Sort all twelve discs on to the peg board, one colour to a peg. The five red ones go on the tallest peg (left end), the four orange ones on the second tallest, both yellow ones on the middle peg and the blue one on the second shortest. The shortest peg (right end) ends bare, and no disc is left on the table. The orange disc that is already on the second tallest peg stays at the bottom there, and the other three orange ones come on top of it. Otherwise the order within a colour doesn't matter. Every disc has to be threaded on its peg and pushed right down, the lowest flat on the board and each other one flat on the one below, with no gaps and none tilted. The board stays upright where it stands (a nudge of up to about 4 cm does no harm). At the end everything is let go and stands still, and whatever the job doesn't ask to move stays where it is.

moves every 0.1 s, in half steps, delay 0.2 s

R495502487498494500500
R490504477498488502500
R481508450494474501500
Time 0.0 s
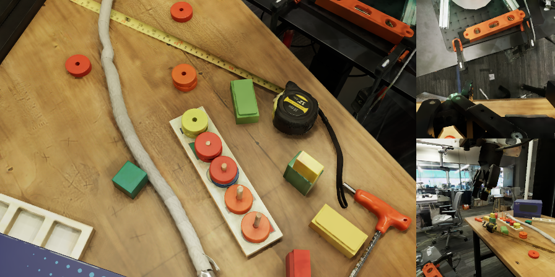C562 R540594383531594516554497416082e605495450

R469510425490462503500
R472508435492468501500
R467508427494464501500
R463510420492460501500
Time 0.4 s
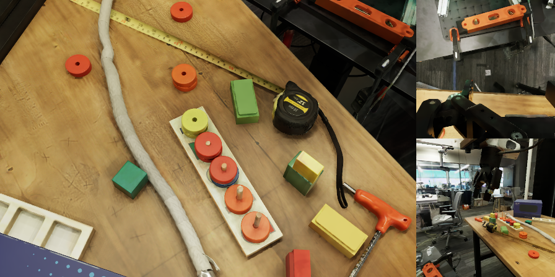C562 R538596378527595516564495423082e602494448

R464506430492466503500
R463508424492462503500
R459508418492458503500
R462506430494464503500
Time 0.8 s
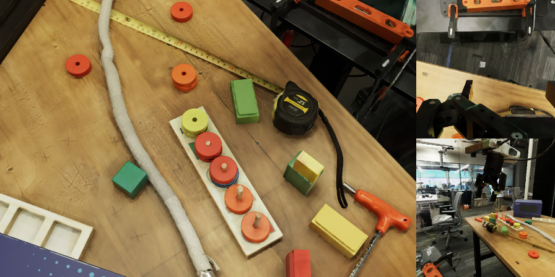C562 R535597368523596517576493435082e595492442

R461508424494462503500
R457510418492458503500
R462508430492464503500
R459508424492460503500
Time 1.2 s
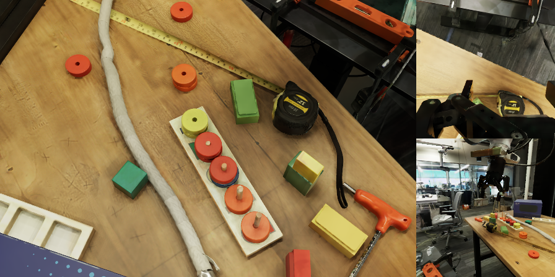C562 R532599357519597516586491450082e590491435

R457510418491456505500
R460506428493462505500
R461510422493460505500
R458512416491458505500
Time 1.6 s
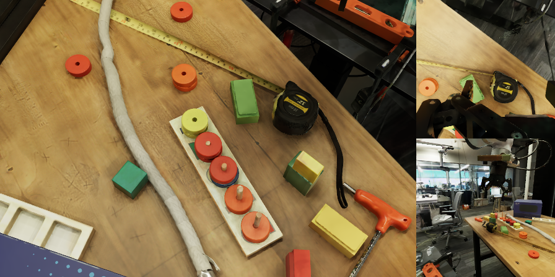C562 R528601347515598514594491468082e585491428

R462510428492464503500
R461512422492462503500
R458514416491458505500
R463510426491464505500
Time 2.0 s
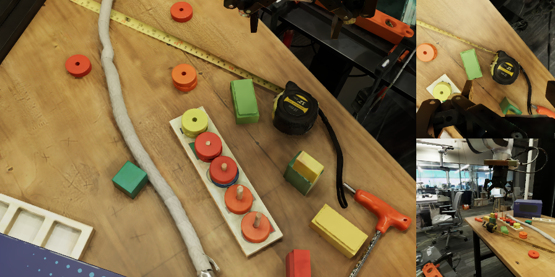C562 R524603337511599513599491486082e580492421

R461514420491460505500
R458516416491456505500
R463512426491462505500
R461516420491462505500
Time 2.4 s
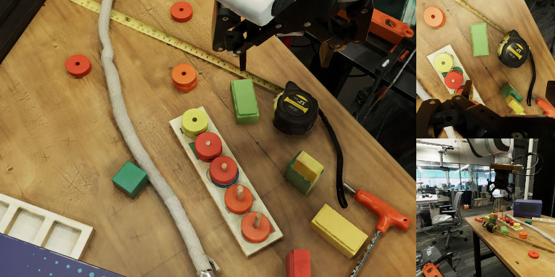C562 R520605327507599510600493505082e576494414

R459518420491460505500
R463516426491464505500
R464516430492466503500
R468512439494470503500
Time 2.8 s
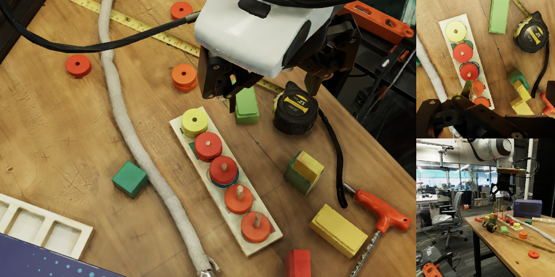C562 R516608317504600506597495523082e572496408

R471510443494472503500
R475506449494476503500
R476504458494480503500
R479502466496484504500
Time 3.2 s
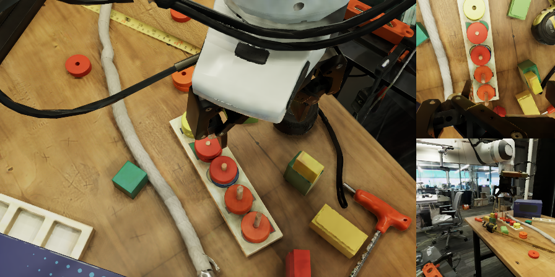C562 R513610309502600504593497537082e569498403

R481502470496486504500
R480500472496488504500
R480500472496488504500
R481500470496486504500
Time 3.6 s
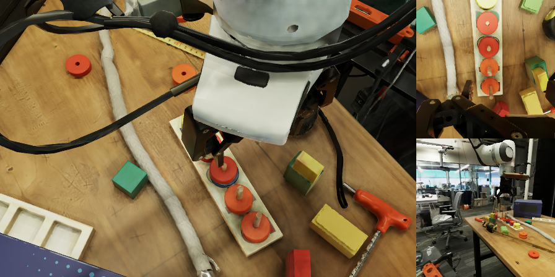C562 R512612306502600502590498543082e568500400

R482500474496488504500
R484500480498492502500
R485498485498494502500
R485496489
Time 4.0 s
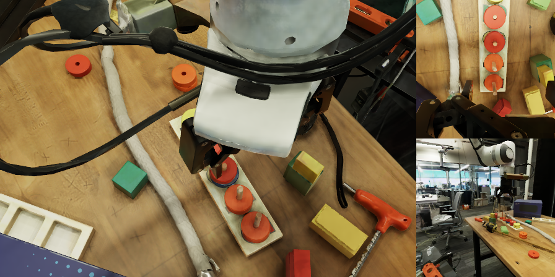C562 R511612303501600501588499547082e567501399

R487496489
R487494491
R489496493
R492498495
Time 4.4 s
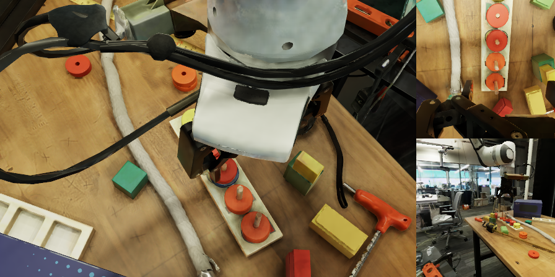C562 R511612302501600500588499548082e566501398

R496500498
hold
hold
hold
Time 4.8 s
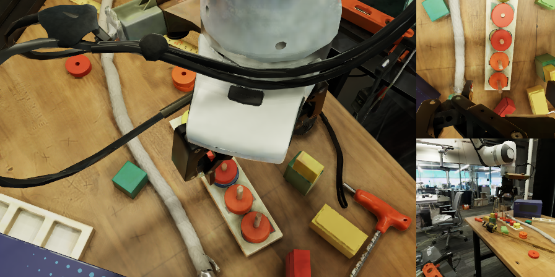C562 R509612302500600500587500549082e566501398

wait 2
R503510494500500500495
R507520489500500500495
R516544475500500500483
R523564464500502500487
R521556468502502500489
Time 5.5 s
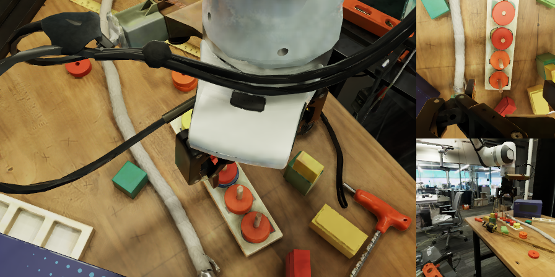C562 R510613301500600500587500549075e565502397

R521564466502504500491
R519564466502506502493
R517562465502506502495
R513546473502506502500
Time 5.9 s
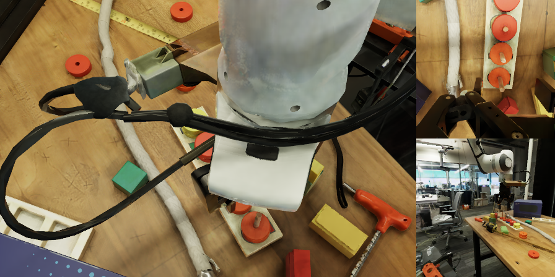C562 R513622296501600500586499551059e563505392

R508542481502506502500
R503536486500506502500
R503534490500506502500
R503532494500506500500
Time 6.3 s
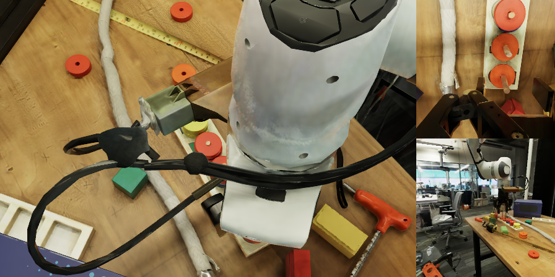C562 R515630293501600500586500551056e562509388

R505528494502506500500
R504518496502506500500
R504516496502506502500
R504514496500506502500
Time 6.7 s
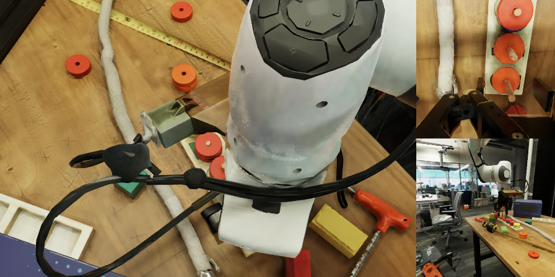C562 R515635292501600500586499551056e560511386

R504516496500506502500
R504520498500506502500
R504516498502506502500
R506510501502506502500
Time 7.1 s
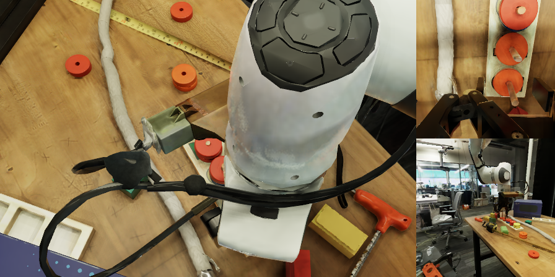C562 R515637292501600499586500551056e560512385

R506504501502506502500
R504500498502506502500
R504498498502506502500
R504498500502506502500
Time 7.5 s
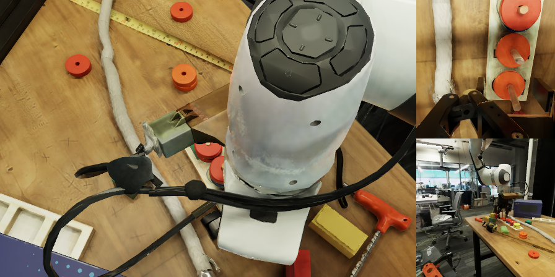C562 R515639292501600500586500551056e560512384

hold
hold
hold
R498500504
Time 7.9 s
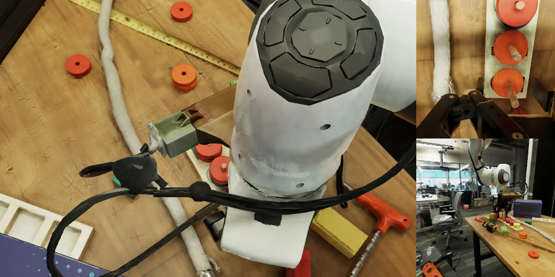C562 R516639291500600500587500549056e560512384

R498500504
hold
hold
hold
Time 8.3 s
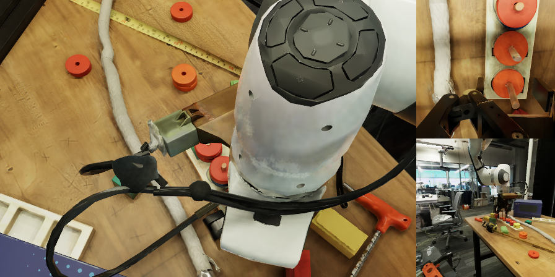C562 R515639292500600500587500548056e560512384

hold
R502498502500500498462
R502498502500500498462
R502498502500500498465
R500498502500500498474
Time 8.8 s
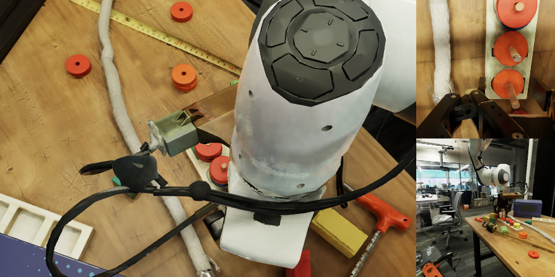C562 R515639292500600500587500548049e560512384

R502500502500500498483
R502500502500500498483
R502500502500500498483
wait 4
R504492504
R505486509
R505476509
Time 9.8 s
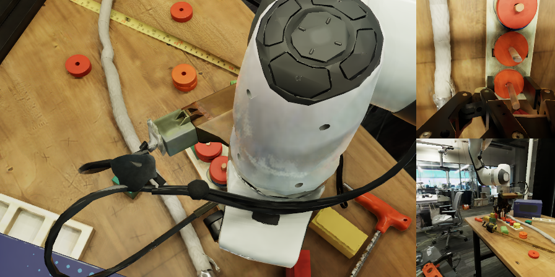C562 R515639292500600500588500548036e560512384

R505468507
R506460505
R506456503
R506450503
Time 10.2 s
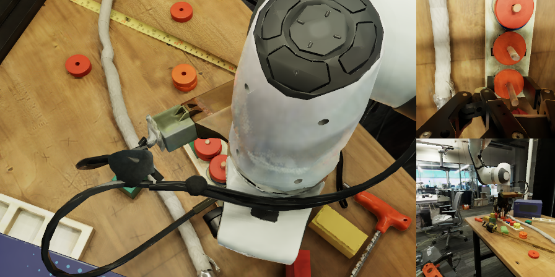C562 R515637292500600501588499548036e561511385

R506446501
R506440501
R504436500
R502444496
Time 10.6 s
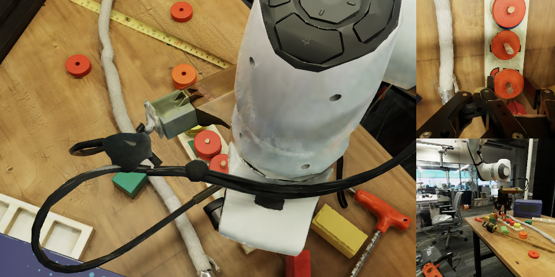C562 R515631293500600501588499548036e562509387

R501456492
R494474503
R489488515
R481500530
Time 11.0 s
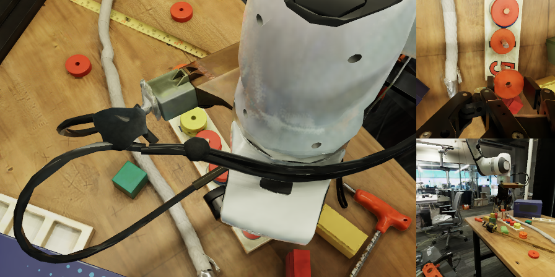C562 R515624293500600501588500548036e563507389

R480504538
R484506541
R489504535
R491502527
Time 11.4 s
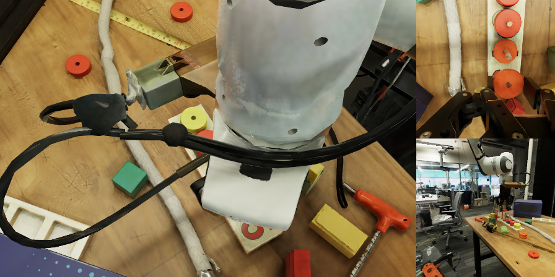C562 R512624296501600502588499547036e562506390

R496498518494498501490
R499502508494498503490
R500508504494498503490
R500514500494496503490
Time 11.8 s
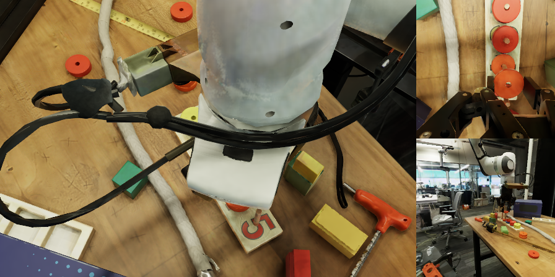C562 R510625300502600503588497547036e562506392

R500516500494496503490
R498514498494496503490
R496510496494498503490
R497508494494498503490
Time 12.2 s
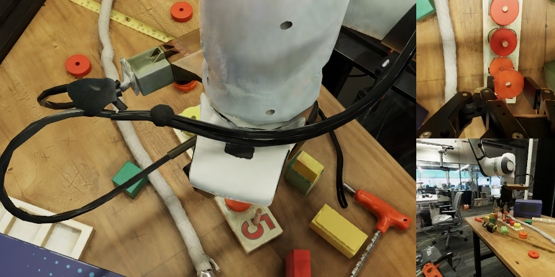C562 R511627301502600503588497547036e562506392

R495506493494498503490
R495504491494498503490
R495504491494498503490
R495504491494498503490
R496504496
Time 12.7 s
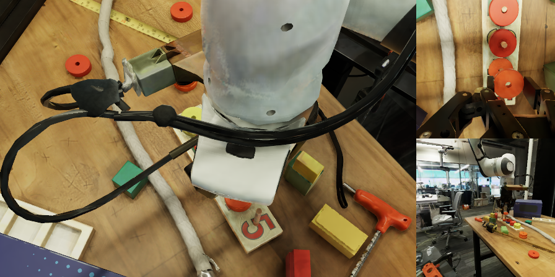C562 R511627302502600502588498547036e562506392

hold
hold
hold
hold
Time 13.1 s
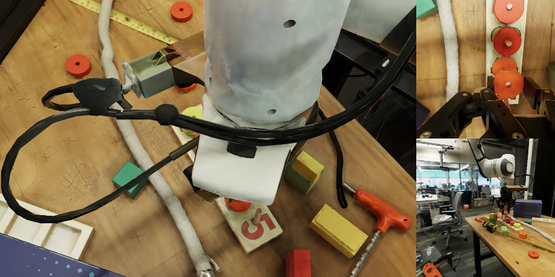C562 R510628301500600500588500548036e562506392

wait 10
R502500504502498500490
R503500506
R503500506
R501502506
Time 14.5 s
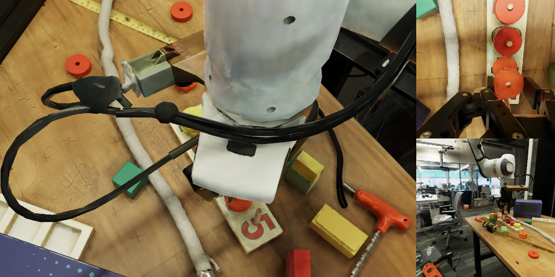C562 R510628301500600500587500548036e562505392

R501502506
R500502504
R500502502
R500502502
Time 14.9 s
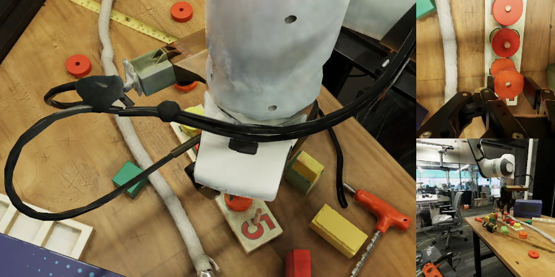C562 R510628302500600500587500549036e562505393

R498502500
R498502500
R498504500
R498504500
R498504500
R498504498
R498504498
R498504498
R498504498
R498504498
R498506498
R498506498
R498506498
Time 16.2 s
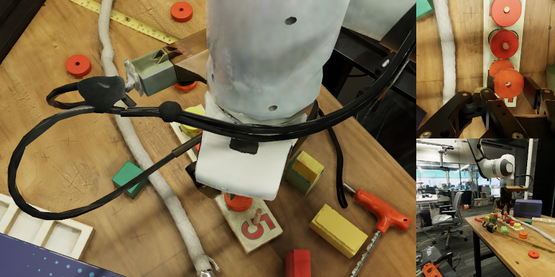C562 R511629302500600500587499549036e562505393

R498506498
R498506498
R498506498
R498508498
R498510498
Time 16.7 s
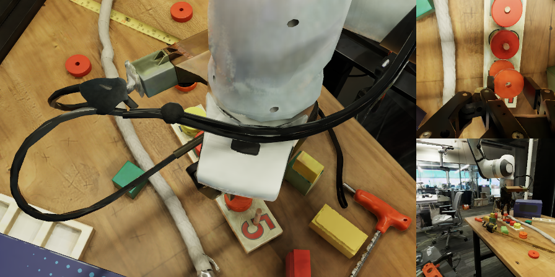C562 R511629302500600500587500549036e562505392

R498514498
R498520498
R498522498
R498528500
R498534500
R500536500
R500500500
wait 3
R498500498
hold
R496500496
R496502496
R494502495
R495502493
R495502493
R493504493
R493502493
R493500491
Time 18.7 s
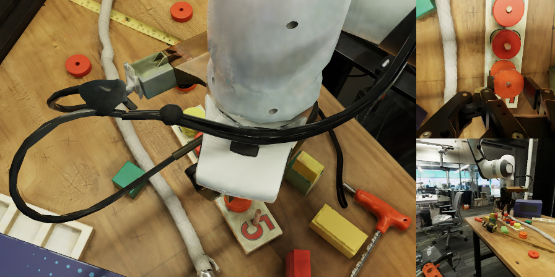C562 R510629302500600500587500549036e562506392

R493498491
R495498491
R496500496
R500502500
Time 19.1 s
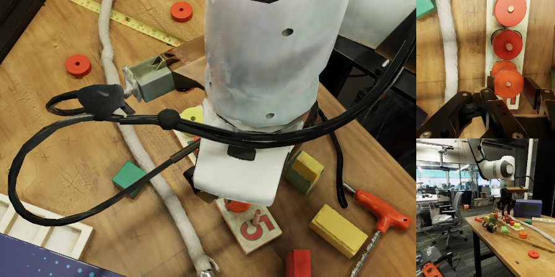C562 R510630301500600500587500549036e562506392

R502506500
R502512500
R502510500
R500514500
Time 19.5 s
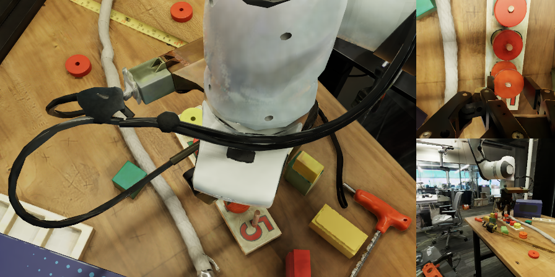C562 R510631301500600500587500549036e561506391

R500516500
R500514498
R500514500
R502516500
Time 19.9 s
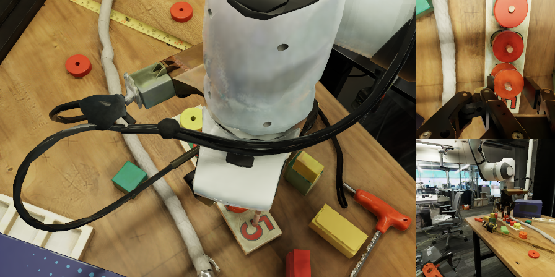C562 R510633301500600501587499549036e561507390

R502512500
R502514502
R502516502
R504512502
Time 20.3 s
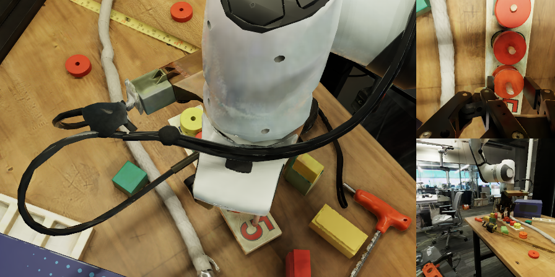C562 R510635301500600501587499549036e560508390

R504508502
R504504502
R504504502
R504504502
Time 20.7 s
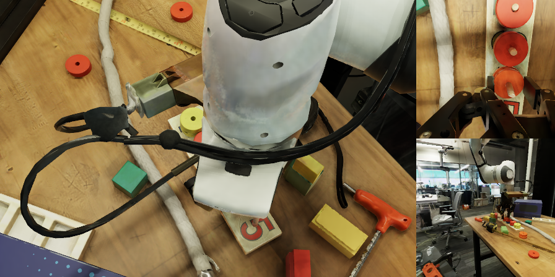C562 R510636301500600501587499549036e560508389

R504504502
R504504504
R504504504
R504504504
R504504504
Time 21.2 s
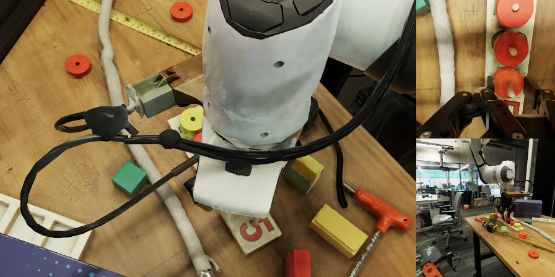C562 R510636301500600500587500549036e560508389

R504504504
R504504504498500500521
R504504504498500500521
R504504504500500500520
R504500504500500500512
R502496500
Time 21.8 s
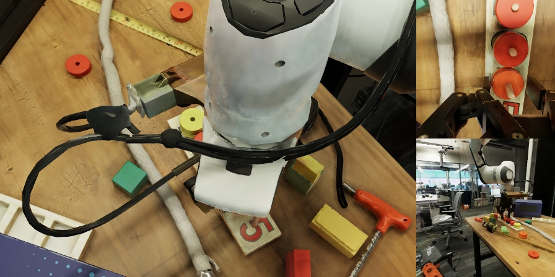C562 R510637301500600500587500549048e560508389

R500494498
R500494500
R500494500
R500494500
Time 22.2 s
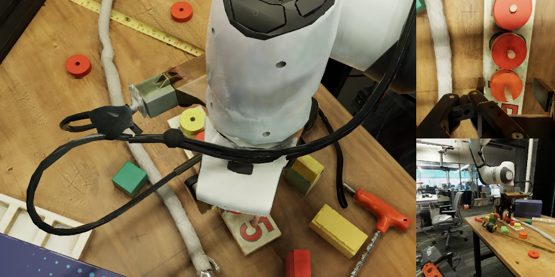C562 R510638302500600500587500549056e560508389

R500494500
R500494500
R500494500
R500486502
R500478502
R490470519
R485468535
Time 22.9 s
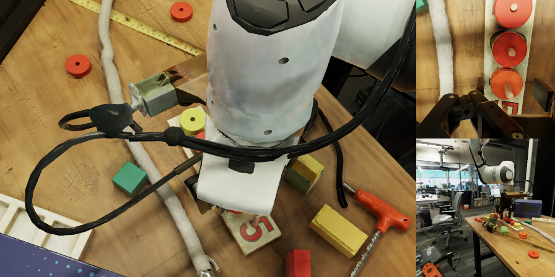C562 R510637301499600499587501550056e560508390

R484472541
R486488547
R488500545504498496500
R492510543504498496500
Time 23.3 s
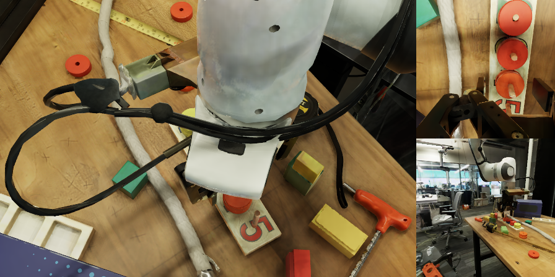C562 R507632303498600498588502548056e561506392

R493512537504496496500
R493510531502496496500
R496506524
R499508516
